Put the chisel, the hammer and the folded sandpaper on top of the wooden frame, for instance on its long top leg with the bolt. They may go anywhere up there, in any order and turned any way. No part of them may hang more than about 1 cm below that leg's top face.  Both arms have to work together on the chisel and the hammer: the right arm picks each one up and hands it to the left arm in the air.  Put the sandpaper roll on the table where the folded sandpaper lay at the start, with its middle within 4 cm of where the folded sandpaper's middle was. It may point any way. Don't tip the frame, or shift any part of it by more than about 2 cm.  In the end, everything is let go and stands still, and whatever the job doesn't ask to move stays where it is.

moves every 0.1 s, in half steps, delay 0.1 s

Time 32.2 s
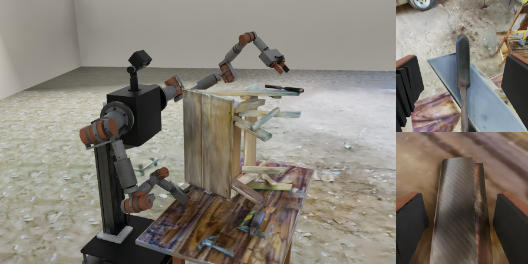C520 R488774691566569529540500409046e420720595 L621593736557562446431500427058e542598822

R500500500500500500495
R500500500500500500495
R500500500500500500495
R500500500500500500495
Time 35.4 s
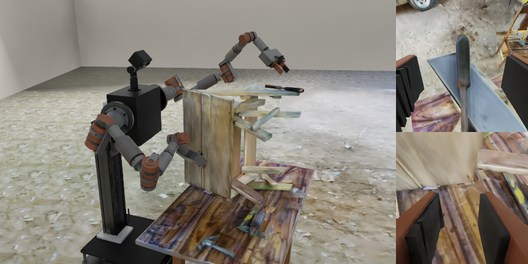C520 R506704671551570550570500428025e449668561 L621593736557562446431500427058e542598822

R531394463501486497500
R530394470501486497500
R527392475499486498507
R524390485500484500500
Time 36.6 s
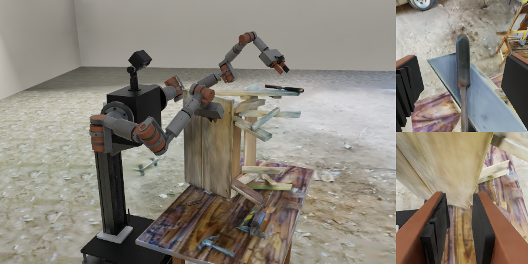C520 R519638666531568566590500457016e460631567 L621593736557562446431500427058e542598822

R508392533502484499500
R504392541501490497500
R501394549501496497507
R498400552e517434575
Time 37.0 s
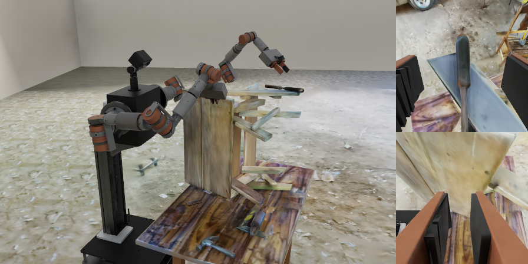C520 R521616673526568569594500465013e466618580 L621593736557562446431500427058e542598822

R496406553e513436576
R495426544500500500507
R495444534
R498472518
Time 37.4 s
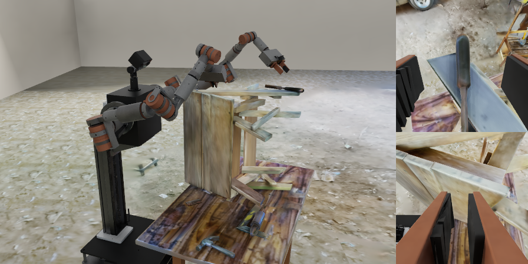C520 R521599683525568569594500465010e468606593 L621593736557562446431500427058e542598822

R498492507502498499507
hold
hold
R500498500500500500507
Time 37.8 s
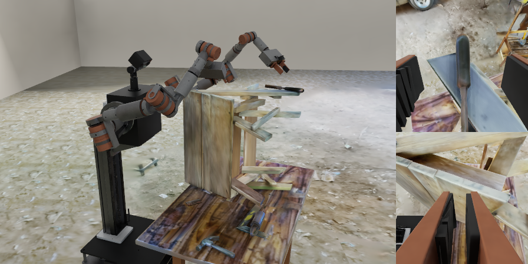C520 R520596684525568569594500466007e468604595 L621593736557562446431500427058e542598822

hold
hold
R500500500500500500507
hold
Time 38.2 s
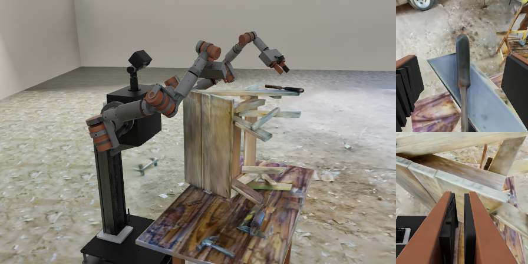C520 R520596684525568569594500466004e468604595 L621593736557562446431500427058e542598822

hold
R500500500500500500507
R500500500500500500540
R500500500500500500540
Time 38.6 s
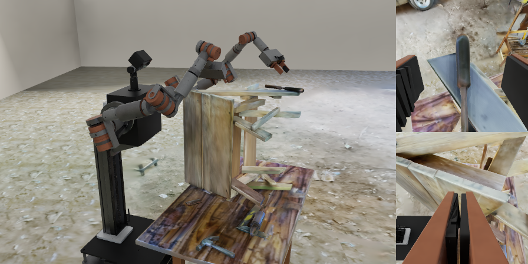C520 R520596684525568569594500466010e468604595 L621593736557562446431500427058e542598822

R500500500500500500540
R500500500500500500530
R500500500500500500517
hold
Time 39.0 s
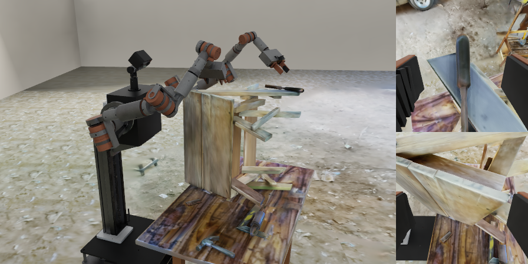C520 R520596684525568569594500466070e468604595 L621593736557562446431500427058e542598822

hold
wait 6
R516526486497508503500e502512489
R559598446493526509500e505548460
R602694395487548517500e502594423
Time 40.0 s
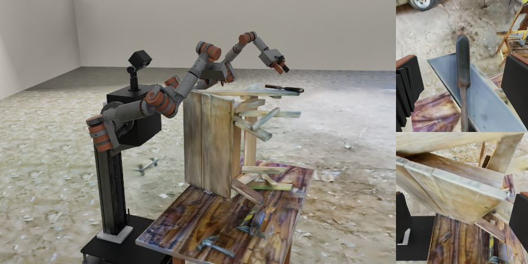C520 R523601682528569567592501461071e468607593 L621593736557562446431500427058e542598822

R610784347480562527500e490632397
R558690398485538518500e490586438
R529716387483536519500e475592432
R508812342475552524500e448628404
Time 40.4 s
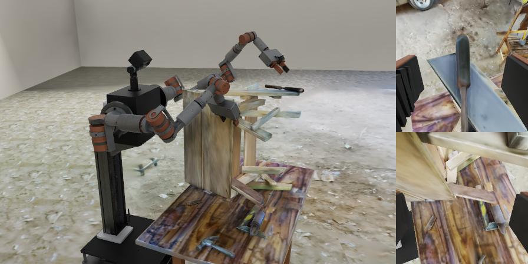C520 R540646658538580547573506432071e466627577 L621593736557562446431500427058e542598822

R493730381482534520500e461592433
R455702401485526516500e451578441
R424748379479532518500e430590430
R435674415485518516500e449560455
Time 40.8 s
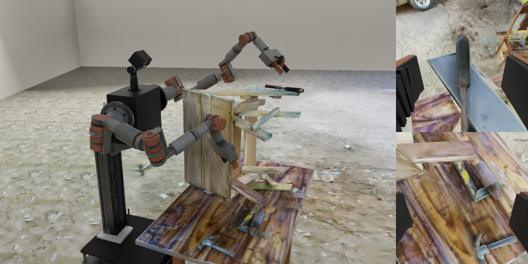C520 R536697632536590524550502414071e457646563 L621593736557562446431500427058e542598822

R438616448491510512500e461538469
R447596455492510507500e465530474
R464558473494506507500e480518486
R494508496
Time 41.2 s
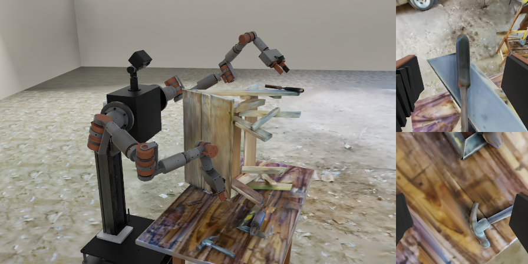C520 R524723619530594513542499409071e448655555 L621593736557562446431500427058e542598822

hold
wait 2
R499508503e501504502
R495526508496502501500e505510509
R487548517492504501500e513518517
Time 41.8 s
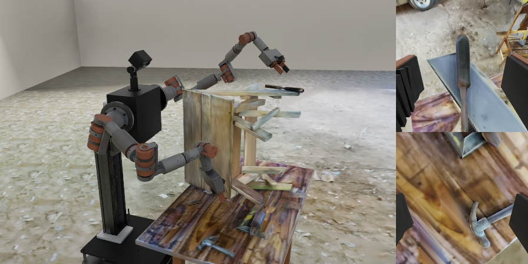C520 R524724619531594512541499409071e448657555 L621593736557562446431500427058e542598822

R481568528487504500500e518528525
R475582537486504497500e521538535
R469590550485504495500e521546541
R465592562486502492500e524552549
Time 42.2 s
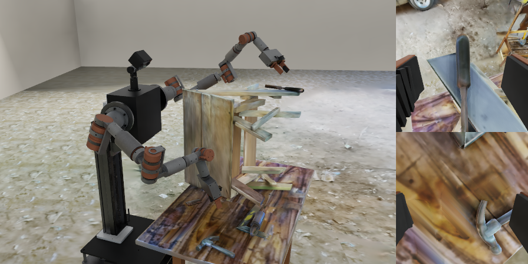C520 R520739625533594502537489408071e451663561 L621593736557562446431500427058e542598822

R462588578491500486500e522556554
R456582590496498482500e519558557
R453570604501496478500e516560562
R450558614507494478500e511558564
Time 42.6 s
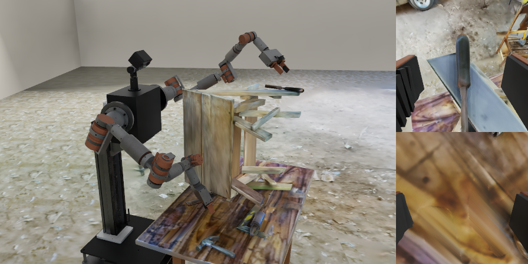C520 R513756641544590496534479408071e456674572 L621593736557562446431500427058e542598822

R444544627513492478500e507558566
R441528630520490478500e504554564
R437514630523490481500e500548559
R438504621524490483500e497544556
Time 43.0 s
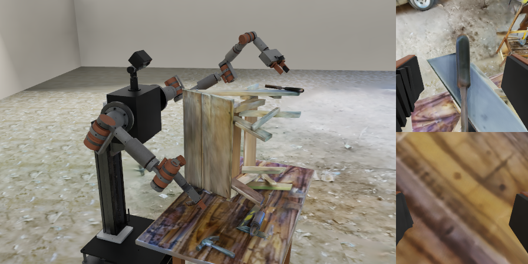C520 R502764667559580508535484408071e457685585 L621593736557562446431500427058e542598822

R441496611525490487500e497536550
R448492591524492491500e495528540
R461490568519494493500e496520529
R476494539509496497500e497512520
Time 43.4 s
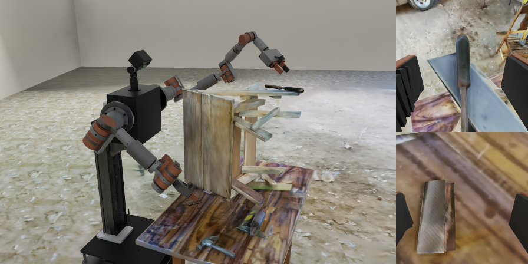C520 R492762688566571525539497408071e456692594 L621593736557562446431500427058e542598822

R488496515e499506509
hold
hold
hold
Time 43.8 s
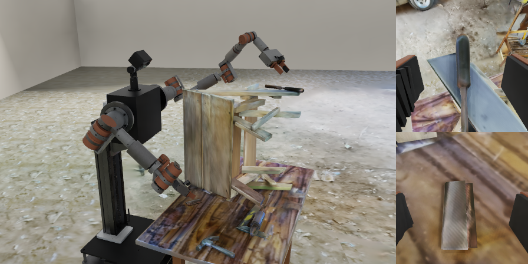C520 R489762692566570528540499409071e456694596 L621593736557562446431500427058e542598822

hold
R503526503e492510503
R507572508500494500500e481526505
R502582506500492500500e478526504
R499544498e488514502
R497512499
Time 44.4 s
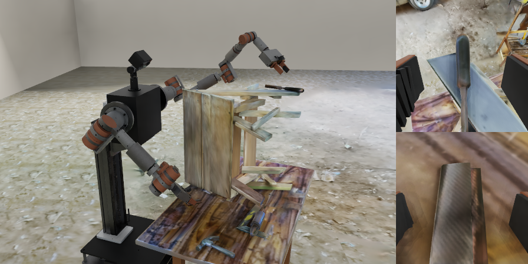C520 R490773692565570531543499410071e453697597 L621593736557562446431500427058e542598822

hold
hold
hold
R500502500500500500495
R500504500500500500495
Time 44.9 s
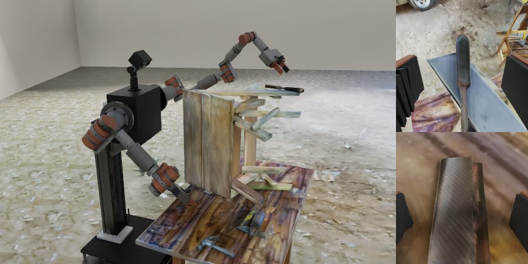C520 R490774693565570531544499410070e453698597 L621593736557562446431500427058e542598822

R500504500500500500495
R502504499500500500495
R499504498500502500495
R502506499500502500495
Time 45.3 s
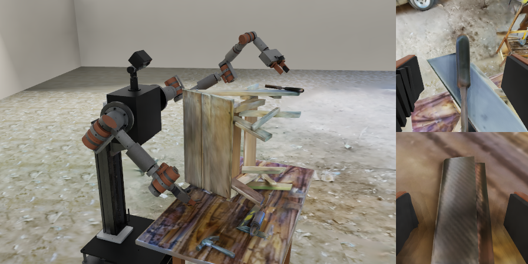C520 R490774693565569531544500410063e453698597 L621593736557562446431500427058e542598822

R500504500500500500495
R499504498500500500495
R497502497
R497502497
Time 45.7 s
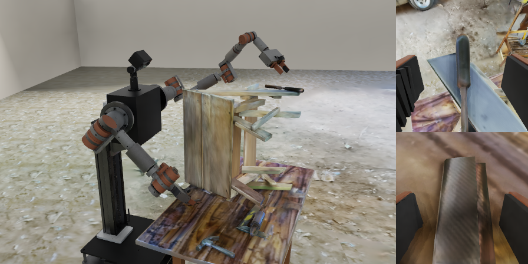C520 R490774693565569531544500410056e452698597 L621593736557562446431500427058e542598822

R499502498
R500500500
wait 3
R500502500500500500495
R500502500500500500495
R500500500500500500495
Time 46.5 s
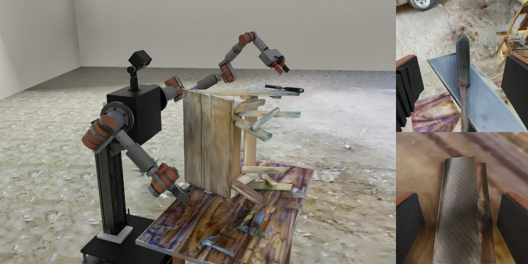C520 R489774693565569531544500410053e452698597 L621593736557562446431500427058e542598822

R500500500500500500495
R500500500500500500495
R500502500500500500495
R499502498500500500495
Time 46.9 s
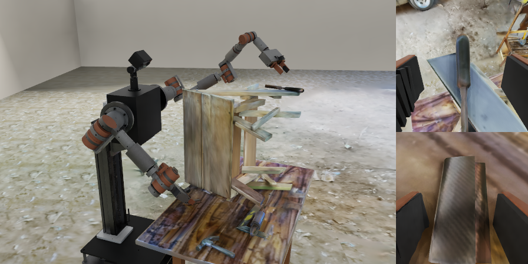C520 R489774693565569532544500410047e452698597 L621593736557562446431500427058e542598822

R499500498500500500495
hold
hold
hold
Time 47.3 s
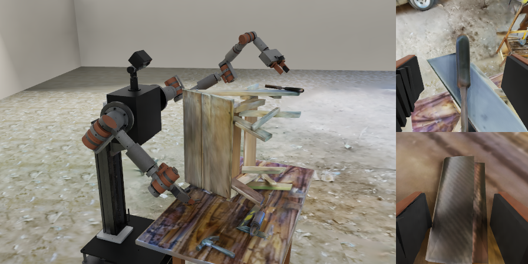C520 R489774693565569532544500410043e452699597 L621593736557562446431500427058e542598822

hold
R500500500500500500495
R500500500500500500495
R500500500500500500495
R500500500500500500507
hold
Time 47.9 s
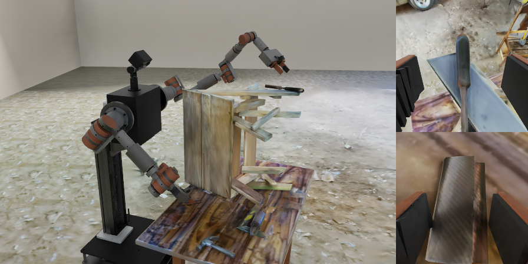C520 R489774693565569532544500410041e452698597 L621593736557562446431500427058e542598822

hold
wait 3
R500488500
R500476500
R511456507
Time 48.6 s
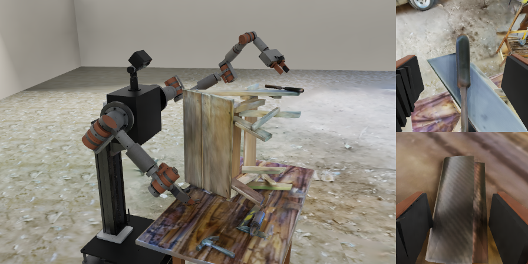C520 R489773693565569531544500410041e453698597 L621593736557562446431500427058e542598822

R522438513
R517458511
R506486504
hold
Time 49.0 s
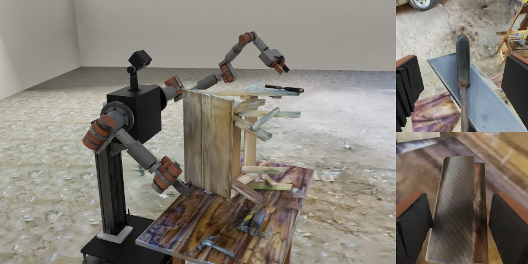C520 R492765694565569531543499410041e456693597 L621593736557562446431500427058e542598822

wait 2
R504484494498498501500
R509468488500496500500
R518438479500490500500
R524418468500488500500
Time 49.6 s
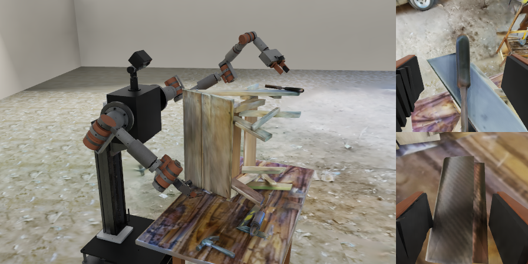C520 R492760692563570532546499411041e458689594 L621593736557562446431500427058e542598822

R532402460501488497500
R532400459499486498500
R532398459499486498500
R534396460501486497500
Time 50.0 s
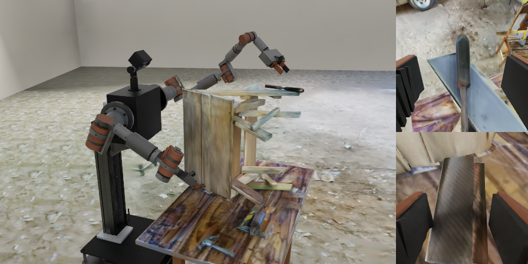C520 R497741685559571539555500417041e463670582 L621593736557562446431500427058e542598822

R534396458501486497500
R534394458499486496500
R534396458499486496500e480366450
R534396458501488497500e468366454
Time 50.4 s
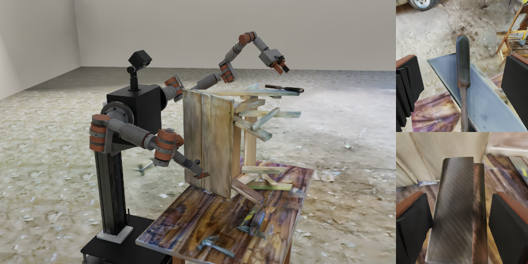C520 R502720677554570546565500424041e462645569 L621593736557562446431500427058e542598822

R534394458501488497500
R534394458499488498500
R532394459499488498500
R532394460501486497500
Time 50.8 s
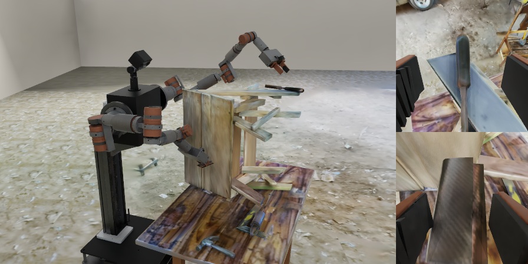C520 R508699670549570552573500432041e454621561 L621593736557562446431500427058e542598822

R529394468501486497500
R529392474502488499500
R524390485502488499500
R522390490502486499500
